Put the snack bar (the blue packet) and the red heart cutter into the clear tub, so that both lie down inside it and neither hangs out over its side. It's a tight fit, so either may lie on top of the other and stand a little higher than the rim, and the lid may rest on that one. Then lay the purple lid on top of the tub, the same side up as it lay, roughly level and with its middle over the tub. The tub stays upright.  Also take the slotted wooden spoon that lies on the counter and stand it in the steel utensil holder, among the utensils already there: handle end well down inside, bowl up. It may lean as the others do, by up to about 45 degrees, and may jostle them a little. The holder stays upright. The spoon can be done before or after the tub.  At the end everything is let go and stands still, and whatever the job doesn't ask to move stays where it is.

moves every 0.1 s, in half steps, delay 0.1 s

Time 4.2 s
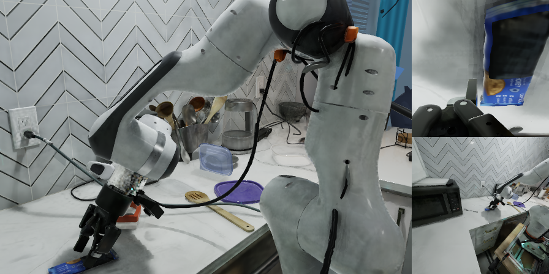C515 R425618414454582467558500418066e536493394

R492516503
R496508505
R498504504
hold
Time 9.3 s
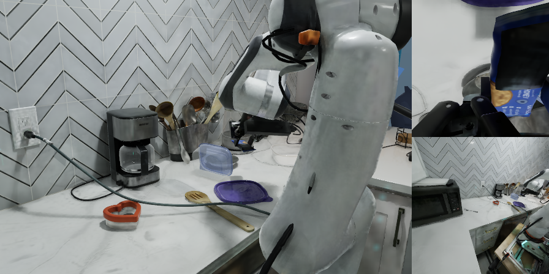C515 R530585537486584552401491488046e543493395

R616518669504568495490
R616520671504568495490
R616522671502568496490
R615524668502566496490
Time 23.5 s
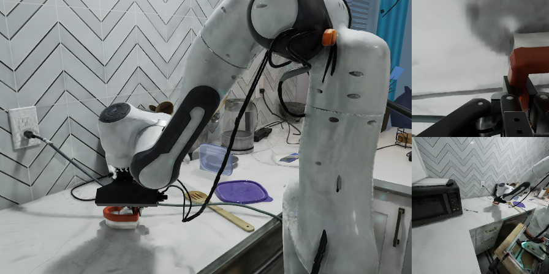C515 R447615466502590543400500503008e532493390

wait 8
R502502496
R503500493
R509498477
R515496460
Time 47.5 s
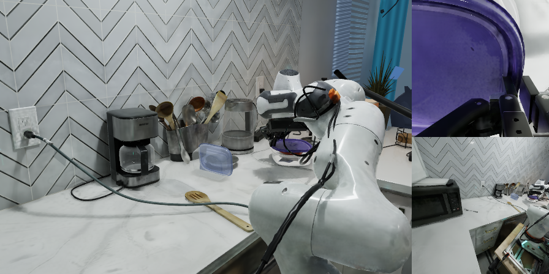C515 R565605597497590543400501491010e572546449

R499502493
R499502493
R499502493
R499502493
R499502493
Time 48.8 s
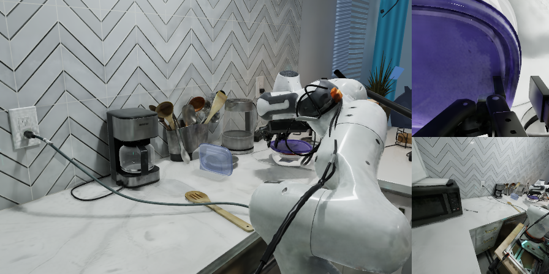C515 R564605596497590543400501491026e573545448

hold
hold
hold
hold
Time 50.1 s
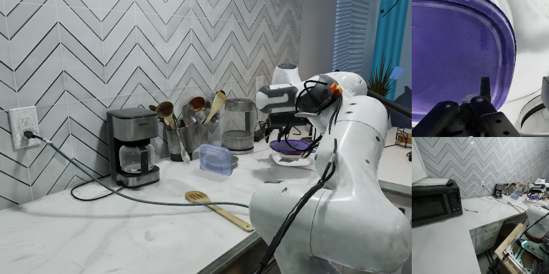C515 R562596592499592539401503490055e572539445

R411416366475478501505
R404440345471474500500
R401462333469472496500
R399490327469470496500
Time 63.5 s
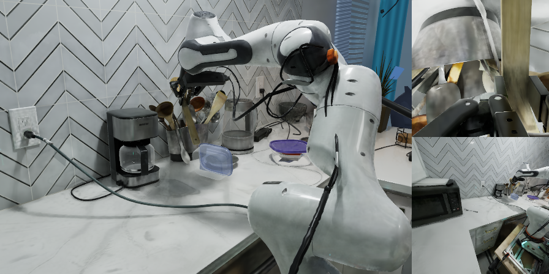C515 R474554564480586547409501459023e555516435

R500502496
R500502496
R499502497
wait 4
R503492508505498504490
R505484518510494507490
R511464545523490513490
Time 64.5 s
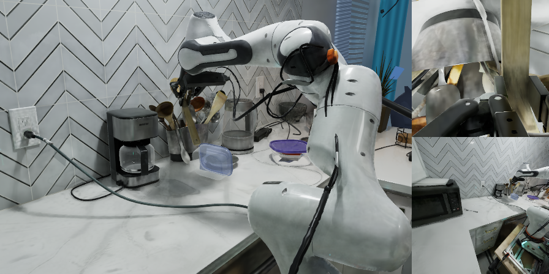C515 R474554565479585548409501459023e555516434

R516448568533486518490
R522438588540484523490
R521434599544482528490
R521434605545480531490
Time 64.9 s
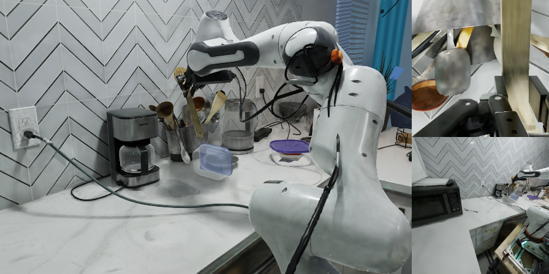C515 R479545575470574561412503453023e559518435

R518432611544478532490
R515430616543478536490
R514430620544478537490
R504446622540482537490
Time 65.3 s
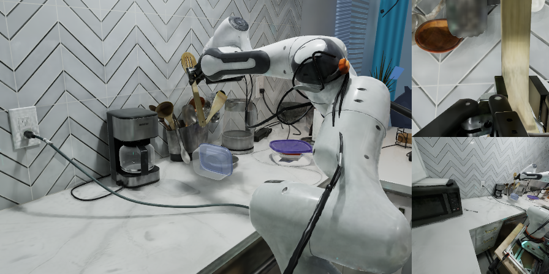C515 R483534588455554571417503445023e563526441

R496466620535484534490
R482498607526488528490
R475520594519492525490
R479542572511498519490
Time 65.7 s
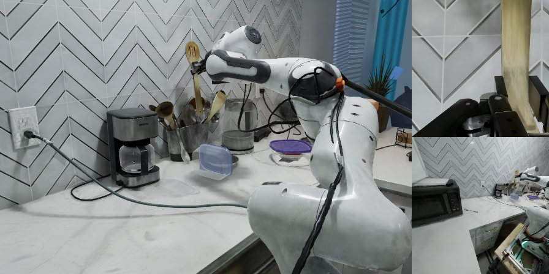C515 R482529600444538574421503439023e560538449

R486552553506500514490
R495554538504502511490
R502554528503502508490
R509552518503502508490
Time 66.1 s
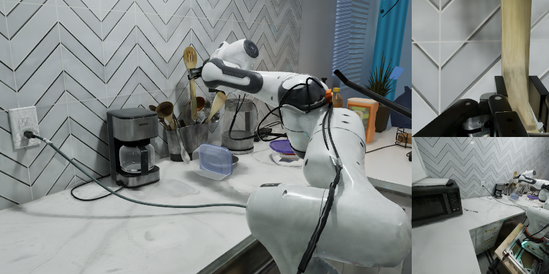C515 R480535605442534574422501438023e556545453

R508552511502502505490
R512550499
R515550492
R518550486
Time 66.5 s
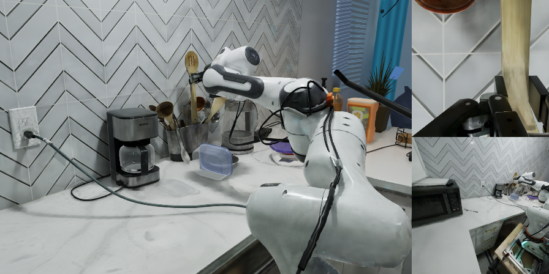C515 R481539605441533574422500438023e558547454

R519552484
R512558488
R508562493
R504568497497504505490
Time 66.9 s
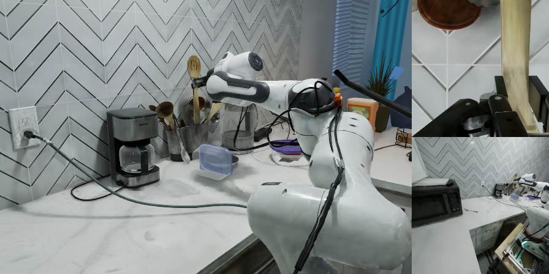C515 R483543603441533574422502438023e562548453

R504572502497504507490
R506580505494502508490
R509586509493502510490
R512588512492502512490
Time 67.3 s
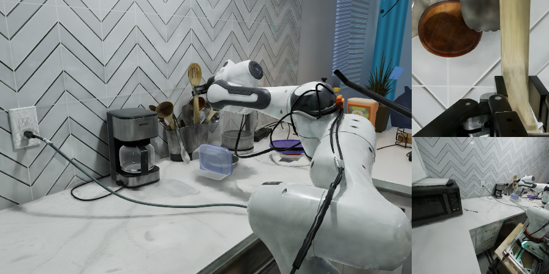C515 R484552603441534574422499438023e564551453

R511590514494502513490
R509588513495502511490
R507580512495502511490
R506566512497502510490
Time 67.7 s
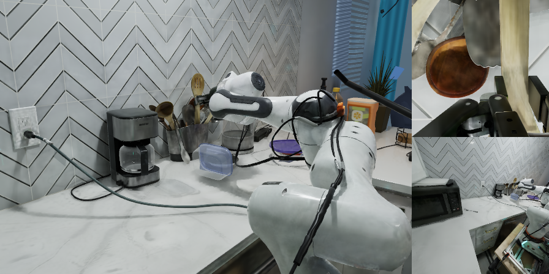C515 R486563605440535572421493439023e565556454

R506556512498502508490
R504548511499502506490
R504544511499500506490
R504540511499500506490
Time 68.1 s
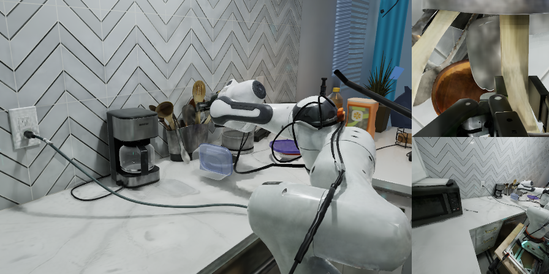C515 R486568605440535572422491439023e566559454

R506538512499502506490
R504532511498502508490
R503532512498502508490
R503532512498502508490
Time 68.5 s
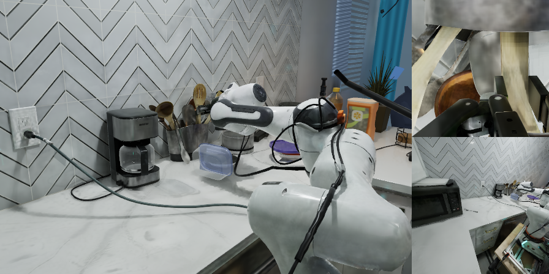C515 R487571605440535572422490439023e566560455

R503530512499502506490
R501526512501502507490
R501522512501500507490
R499520511501500507490
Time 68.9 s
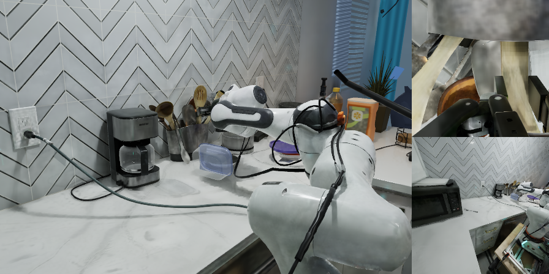C515 R487573606440535571422489439023e566561455

R499518511501502507490
R500518509499502506490
R498516508
R497508507
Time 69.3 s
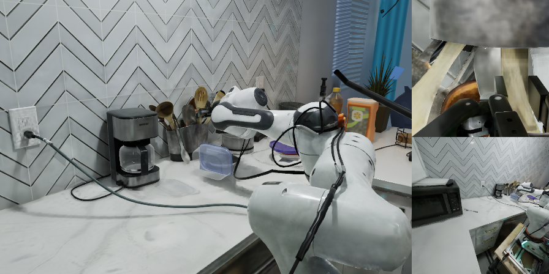C515 R488575606439535571422488439023e566563455

R495502506
R494502504
R495500502
R496500500
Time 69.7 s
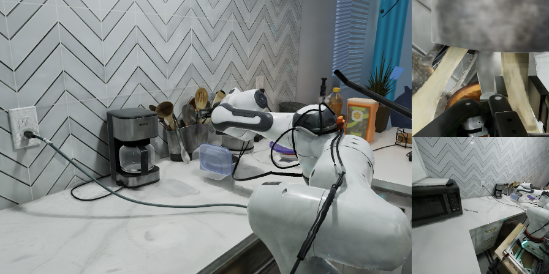C515 R487575607439533572421487439023e565564455

hold
hold
hold
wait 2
R501502498500500500522
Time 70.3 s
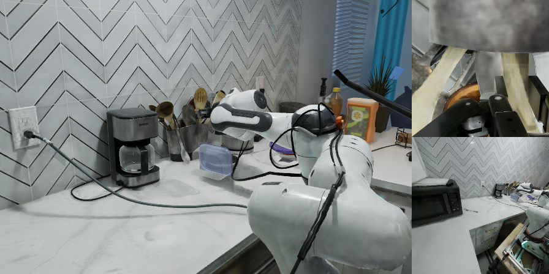C515 R487575607439533572422487439023e565564456

R501502498500500500522
R501502498500500500522
R501500498500500500516
R503500499500500500507
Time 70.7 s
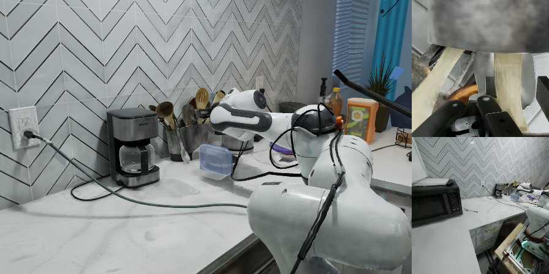C515 R487575607439533572422487439046e565564456

hold
hold
hold
hold
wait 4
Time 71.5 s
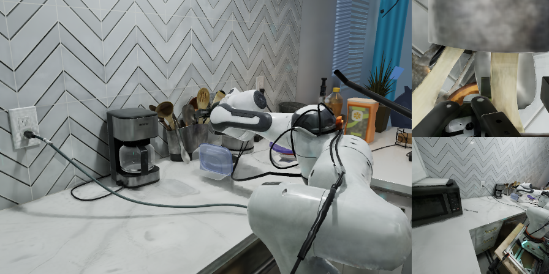C515 R487575607439533572422487439045e565564455

hold
R503500495
R503500493
R511498481
R519496469499498497500
R533488449497498492500
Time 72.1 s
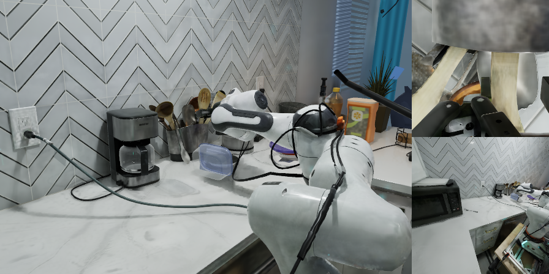C515 R488575606439533572421487439045e568563454

R545476433497498488500
R555460418494498480500
R560454407491498473500
R555458409490500471500
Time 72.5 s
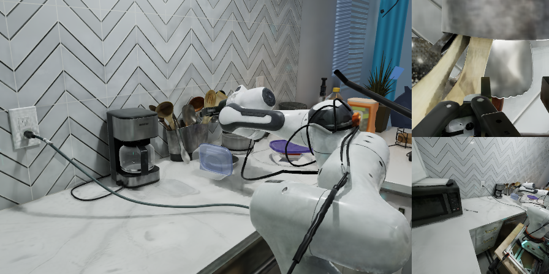C515 R496569599440534572422492438045e577557450

R549468412488500470500
R535484432488500474500
R522496449488502479500
R512504466489502486500
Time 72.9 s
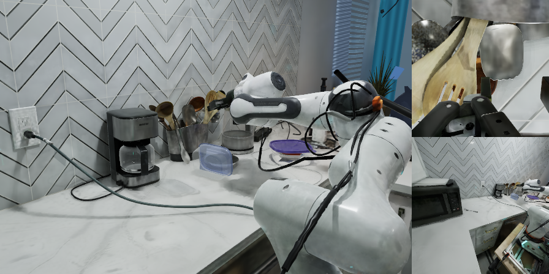C515 R502563590443541571421498438045e585547442

R504508478492502489500
R502510487493502492500
R504508491495502493500
R505506494494502495500
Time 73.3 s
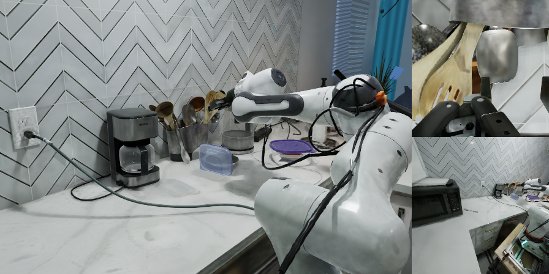C515 R502563588444543570422499438045e586544441

R507506495494502495500
R507504495495504496500
R504500495
R504500497
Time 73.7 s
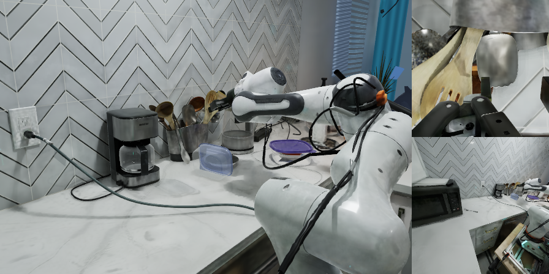C515 R502564587445545570421499438045e586543440

hold
hold
hold
hold
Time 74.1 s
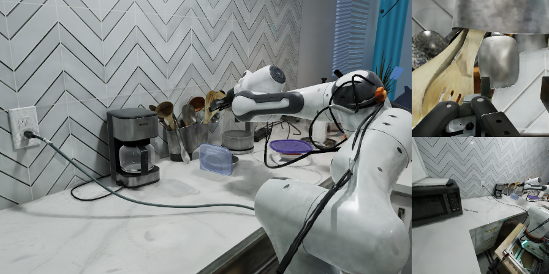C515 R503564587446547570421499439045e585542440

hold
hold
hold
hold
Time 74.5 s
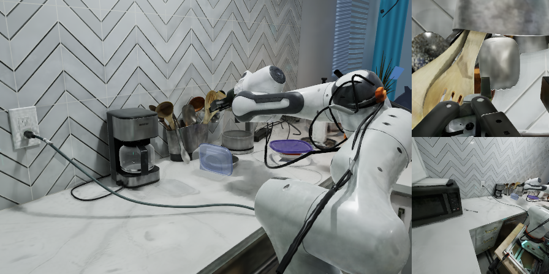C515 R503564587446547570421499439045e585541439

hold
hold
hold
hold
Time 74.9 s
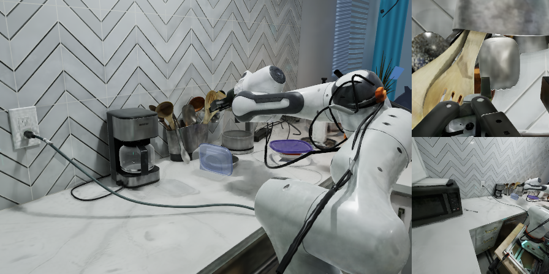C515 R503564587446547570421499439045e585541439

hold
hold
hold
hold
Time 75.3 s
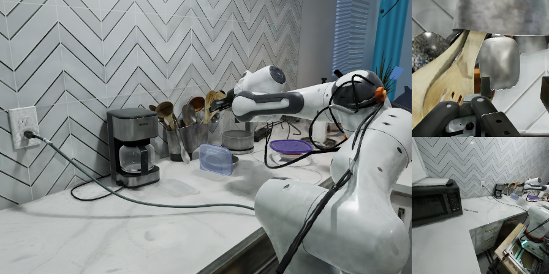C515 R503564587446547570421500439045e585541439

hold
hold
hold
hold
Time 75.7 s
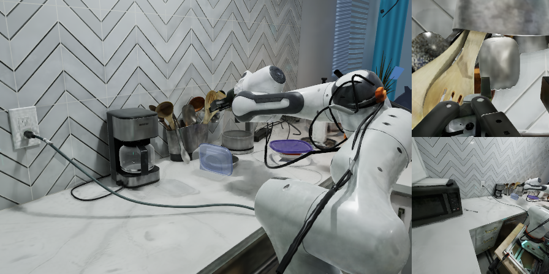C515 R503564587446547570421500439045e585541439

done
